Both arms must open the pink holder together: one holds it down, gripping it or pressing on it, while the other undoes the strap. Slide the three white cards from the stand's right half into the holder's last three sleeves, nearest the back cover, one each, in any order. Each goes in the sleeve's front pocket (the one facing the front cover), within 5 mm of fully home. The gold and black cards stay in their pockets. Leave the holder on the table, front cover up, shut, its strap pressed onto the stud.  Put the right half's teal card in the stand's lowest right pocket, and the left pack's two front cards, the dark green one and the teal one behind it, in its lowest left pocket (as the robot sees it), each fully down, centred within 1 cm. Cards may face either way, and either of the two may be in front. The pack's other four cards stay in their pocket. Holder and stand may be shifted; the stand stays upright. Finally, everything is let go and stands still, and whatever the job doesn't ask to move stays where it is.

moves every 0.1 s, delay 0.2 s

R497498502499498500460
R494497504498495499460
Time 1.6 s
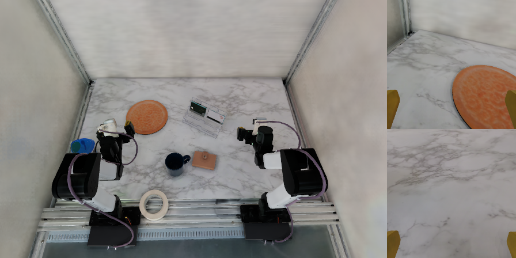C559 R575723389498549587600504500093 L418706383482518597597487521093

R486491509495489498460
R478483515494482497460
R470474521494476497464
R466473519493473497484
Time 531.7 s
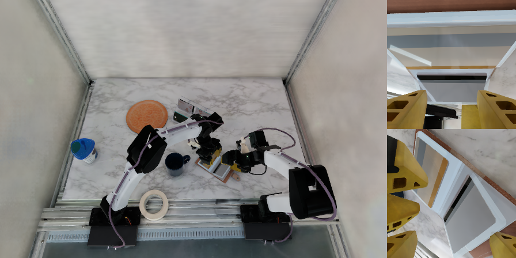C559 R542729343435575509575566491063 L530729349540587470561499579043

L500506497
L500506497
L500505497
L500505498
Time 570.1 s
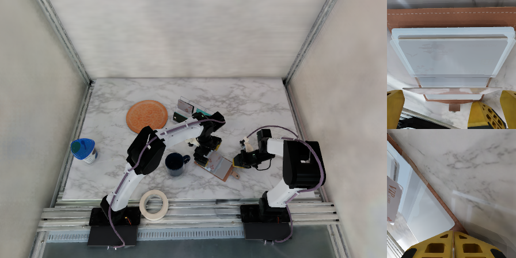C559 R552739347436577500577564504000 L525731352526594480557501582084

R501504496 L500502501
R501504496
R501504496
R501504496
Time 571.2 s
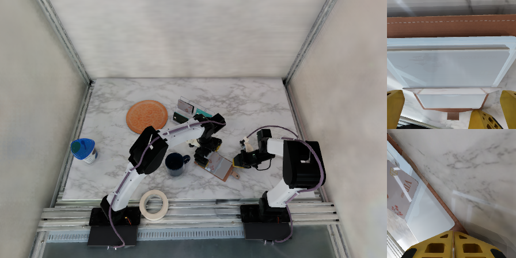C559 R552739347436577500577564504000 L526733352526595481557501582084

R501504496 L498504499
R501504496 L498503499
R501504496 L498503499
R501504496 L498503499
R501504496 L498503499
R501504496 L498502500
R501504496 L498502500
R501504496 L498502500
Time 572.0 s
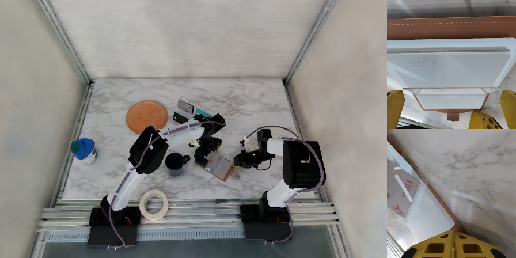C559 R552739347436577500577564504000 L525734352526595481557501582084

R501504496 L498502499
R501504496 L498502500
R501504496 L498502500
R501504496 L498502499
R501504496 L499502499
R501504496 L499502499
R501504496 L500502498499500500500
R501504496 L502502496498500499500
R501504496 L503502495
R501504496 L504502495498500498500
R501504496 L504503494498499498500
R501504496 L505503493498499497500
R501504496 L505502493498498497500
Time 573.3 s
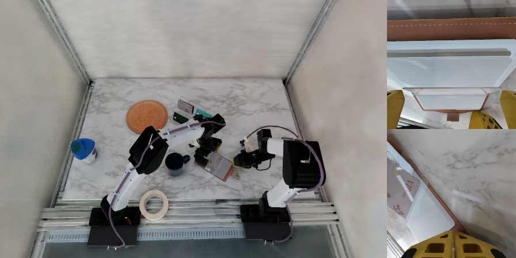C559 R552739347436577500577564504000 L526734352526595481557501582084

R501504496 L504500493498497497500
R501504496 L503499493498497497500
R501504496 L504499493498497497500
R501504496 L505499492497497496500
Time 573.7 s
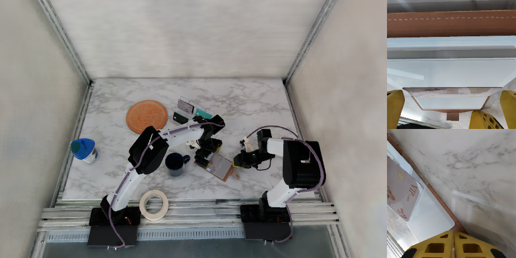C559 R552739347436577500577564504000 L527735351530593480556500583084

R501504496 L506499493497498496500
R501504496 L505499494498499497500
R501504496 L503498496
R501504496 L502498497
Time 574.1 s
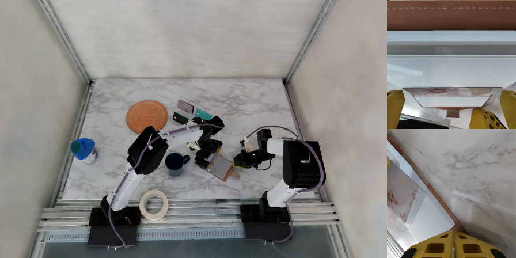C559 R552739347436577500577564504000 L528736350534592478555500584084

R501504496 L502497497
R501504496 L502497497
R501504496 L501497497
R501504496 L502497497
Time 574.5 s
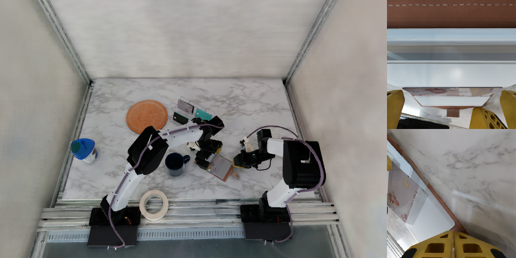C559 R552739347436577500577564504000 L528736350534591477555500584084

R501504496 L502497497
R501504496 L501496498501499501500
R501504496 L501496498502499503500
R501504496 L501495498503499504500
R501504496 L501494499504499506500
R501504496 L501494499504499506500
R501504496 L501493499504499506500
R501504496 L502494498502498504500
R501504496 L502494498501498503500
R501504496 L502494498501499503500
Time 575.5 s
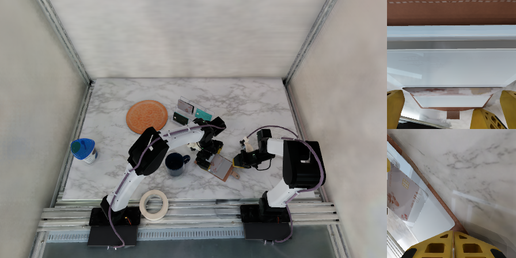C559 R552739347436577500577564504000 L528735350531593480555499583084

R501504496 L502494498
R501504496 L502494498
R501504496 L502494499
R501504496 L502494499
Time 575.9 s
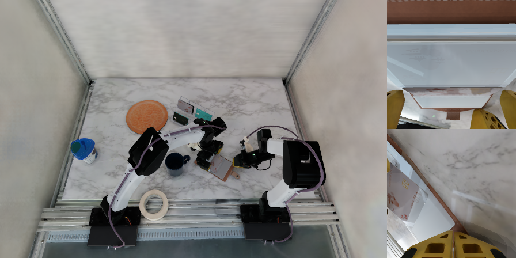C559 R552739347436577500577564504000 L528735350530593481555499584084

R501504496 L502495498
R501504496 L501495499
R501504496 L501496499
R501504496 L501496499
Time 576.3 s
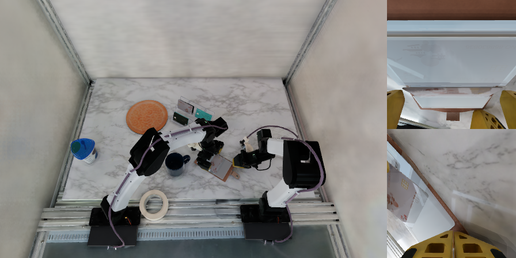C559 R552739347436577500577564504000 L528735350528594482555500584084

R501504496 L501496499
R501504496 L501497499
R501504496 L501497499
R501504496 L501497500
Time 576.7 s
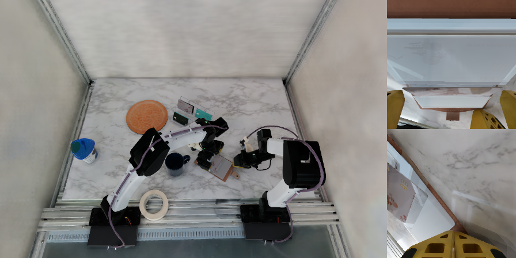C559 R552739347436577500577564504000 L528735349527595482554500584084

R501504496 L501498500
R501504496 L501498500
R501504496 L501498500
R501504496
R501504496
R501504496
R501504496
R501504496
R501504496
R501504496
R501504496
R501504496
R501504496 L504499498499500497500
R501504496 L506499496498500496500
R501504496 L509501494497500494500
R501504496 L512501493495500493500
R501504496 L514503491494500491500
R501504496 L517504490494500489500
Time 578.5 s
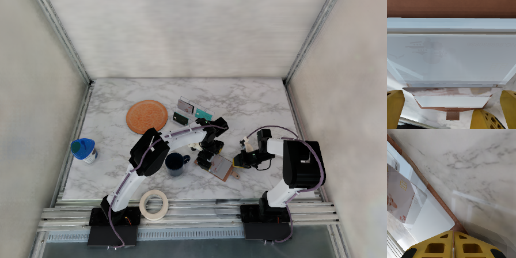C559 R552739347436577500577564504000 L528735349527594482554501584084

R501504496 L518505490494500489500
R501504496 L518505490494500489500
R501504496 L517504491495500490500
R501504496 L518505489494500490500
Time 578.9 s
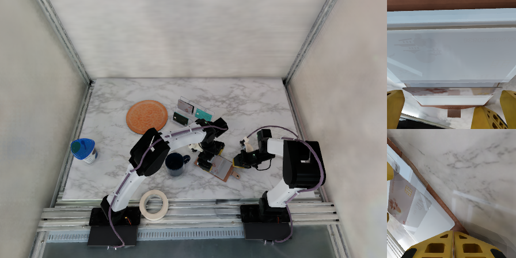C559 R552739347436576500576564504000 L530735348531593479554501584084

R501504496 L520505488494501489500
R501504496 L521505488494501489500
R501504496 L520505488495501489500
R502504496 L519505489496501490500
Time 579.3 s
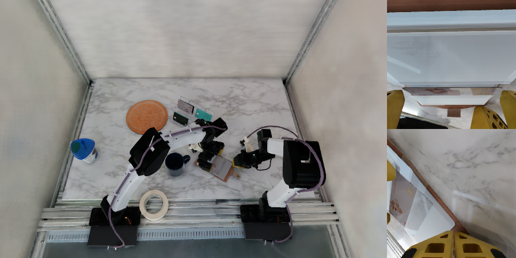C559 R552739347435576500576565504000 L530735348533592477553502585084

R502504497 L514505492497501493500
R501504497 L511504496498501494500
R501504496 L510504496498500495500
R502504497 L508505496498500495500
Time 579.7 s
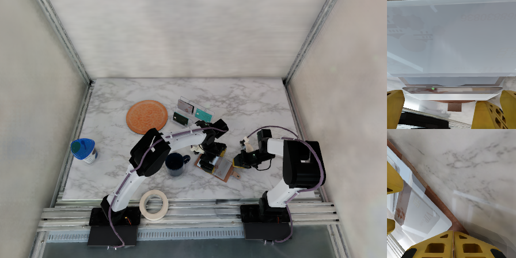C559 R552739347435576500576564504000 L533736346536590475554501584084

R502504497 L507503497498500496500
R502504497 L506502498499500497500
R502504497 L504500499
R502504497 L503500500
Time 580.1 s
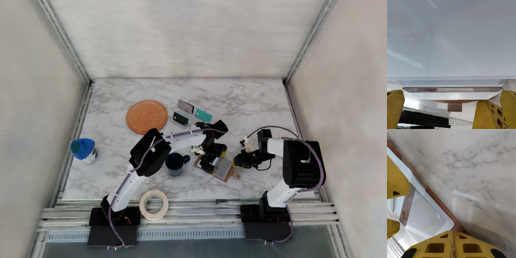C559 R552739346435576500576565504000 L534737345540588474554501584084

R502504497 L503500500
R502504497 L503500500
R502504497 L502500500
R502504497 L502500500
R502504497 L502500500
R502504497
R502504497
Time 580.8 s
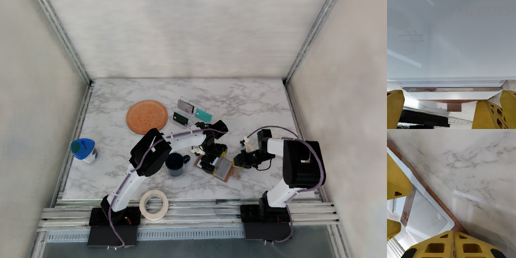C559 R552739347435576500576565504000 L535737345540588474553501585084

R502504497
R502504497 L502500499
R502504497 L502500499500499500500
R502504497 L502500499500498500500
R502504497 L503500498500497500500
R502504497 L503500498501496500500
R502504497 L503500498501496500500
R502504497 L502500498501496500500
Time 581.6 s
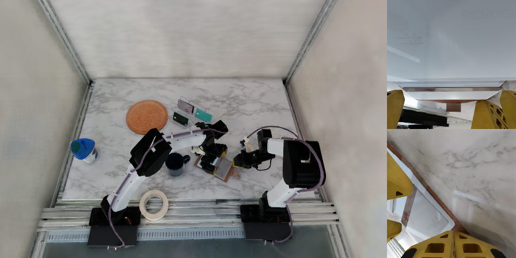C559 R552739347435576500576565504000 L535737345540588474552501585084

R502504497 L502499498501497500500
R501504497 L502499499
R501504497 L502499499
R501504497 L502499499
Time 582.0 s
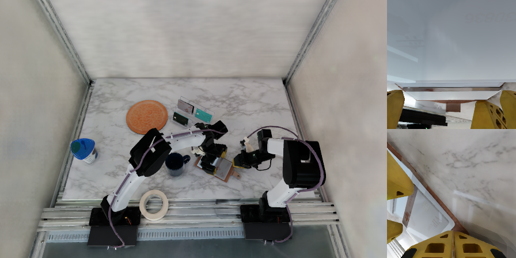C559 R552739347435576500576565504000 L535737345542587474551501586084

R501504497 L502499499
R501504497 L502499499
R501504497 L502499499
R501504497 L501498499502498501514
R501504497 L500497500502498501510
R501504497 L499496500502499501507
R501504497 L490497506502498503500
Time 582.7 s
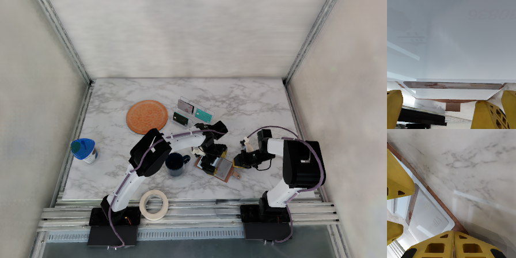C559 R552739347435576500576565503000 L538737343544586473552500586092

R501504497 L482491513502497505500
R501504497 L477485516502496506500
R501504497 L475482517505502505500
R501504497 L474478517508508504500
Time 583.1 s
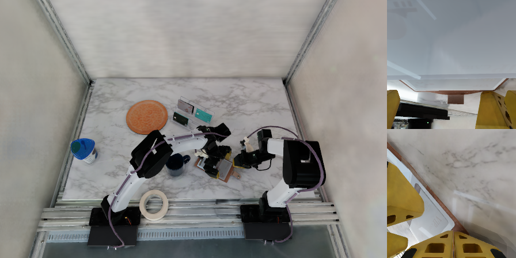C559 R552739347435576500576565503000 L540736341545585472553500585092

R501504497 L473477519511515503500
R501504497 L475475521513519501500
R501504497 L476476521515522500500
R501504497 L474480519515524501500
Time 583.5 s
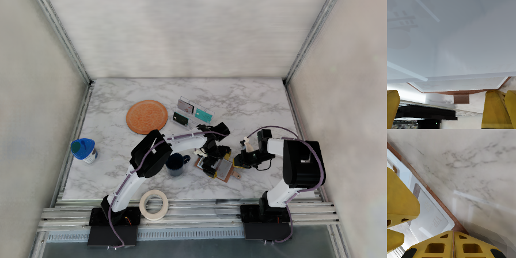C559 R552739347435576500576565503000 L538735342543585471563495578092

R501504497 L473483518515525502500
R501504497 L473484519515525502500
R501504497 L472487520515525502500
R501504497 L470492520515525504500
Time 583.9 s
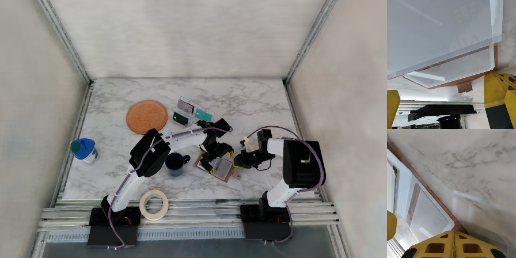C559 R552739347435576500576565503000 L538731344542586470579481559092

R501504497 L469495519515525504500
R501504497 L469497520515525505500
R501504497 L467500520515525506500
R501504497 L467501521516525506500
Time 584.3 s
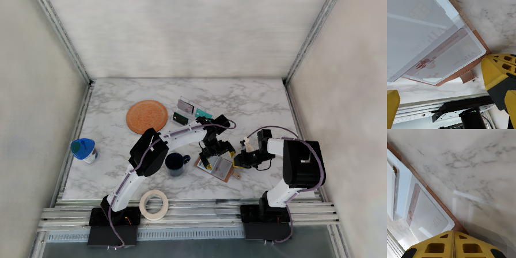C559 R552739347435576500576565503000 L537728345541586470588471537092

R501504497 L466502522516525506500
R501504497 L467502522516525506500
R501504497 L467501523517525506500
R501504497 L467501523517525506500
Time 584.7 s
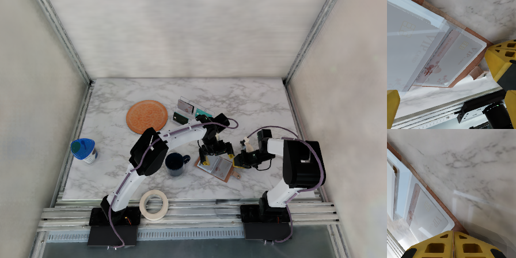C559 R552739347435576500576565503000 L535727347537588470593463507092

R501504497 L467501523517526506500
R501504497 L468500523517526506500
R501504497 L468500524517526506500
R501504497 L467502523516525506500
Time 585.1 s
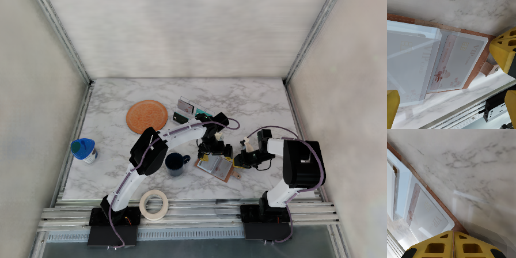C559 R552739347435576500576565503000 L534727349534590472589459479092

R501504497 L466502523515524506500
R501504497 L466502524515522506500
R501504497 L466502523513518507500
R501504497 L466502522511513508500
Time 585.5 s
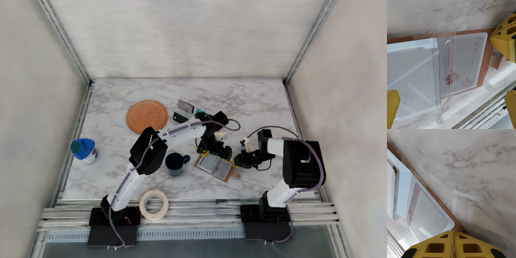C559 R552739347435576500576565503000 L533727351532591475579459453092

R501504497 L466502521509508509500
R501504497 L466503520507504510500
R501504497 L466503520505501510500
R501504497 L465504519505500511500
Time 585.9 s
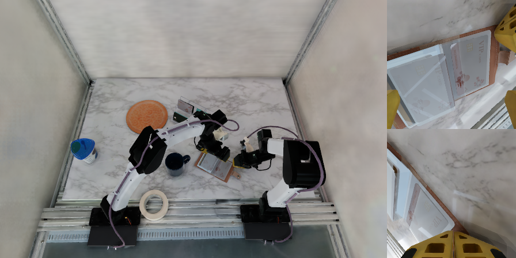C559 R552739347435576500576565504000 L531728353532592477572461442092

R501504497 L465504519504499511500
R501504497 L465505518504499511500
R501504497 L464506518503499511500
R501504497 L464507517503499511500
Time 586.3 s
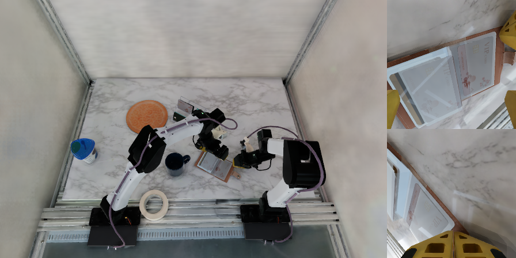C559 R552739347435576500576565504000 L530728355532592478571461441092

R501504497 L464508517503499511500
R501504497 L464509516503499511500
R501504497 L465509516503499511500
R501504497 L466509516503499511500
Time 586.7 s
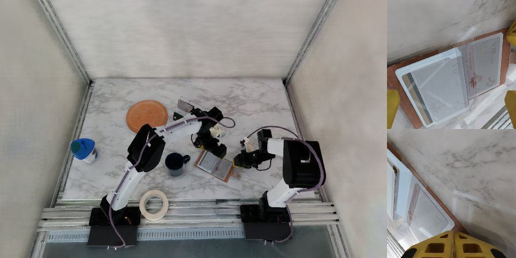C559 R552739347435576500576565504000 L528728357532592478571461441092

R501504497 L467509517503498510500
R501504497 L467510517503498510500
R501504497 L468509515503498511500
R501504497 L471507514503499510500
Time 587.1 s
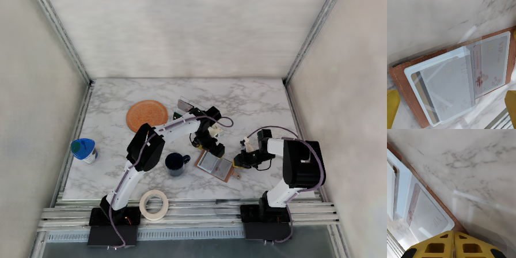C559 R552739347435576500576565504000 L526730358531592477572462442092

R501504497 L472506513504499510500
R501504497 L472506513504499510500
R501504497 L472506513503499510500
R501504497 L473505514504499510500
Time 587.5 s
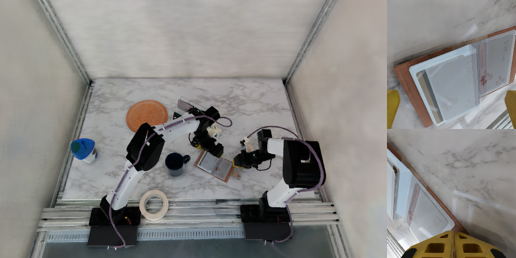C559 R552739347435576500576565504000 L525730358531592477572462442092

R501504497 L476505513503499509500
R501504497 L480504507502499508500
R501504497 L487502501501500506500
R501504497 L493501498500500504500
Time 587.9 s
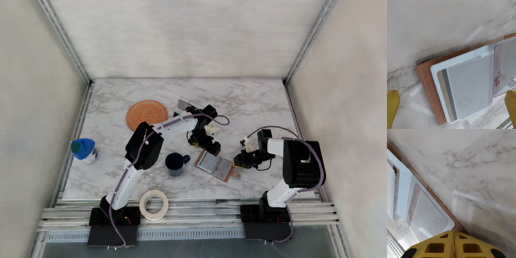C559 R552739347435576500576565504000 L520731362527594480574467441092

R501504497 L497500498
R501504497 L499499498
R501504497
R501504497 L502499500
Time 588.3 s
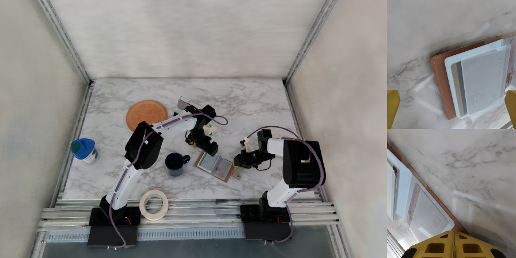C559 R552739347435576500576565504000 L518732361523595480575470441092

R501504497 L503499500
R501504497 L502499500
R501504497 L502499500
R501504497 L502499500
R501504497 L502499500
R501504497 L502499500
R501504497 L502499501
R501504497 L502499501
R501504497 L502499501
R501504497 L502499500
R501504497
R501504497 L505498497500497499460
R501504497 L508497494500495499460
R501504497 L516495485500489498460
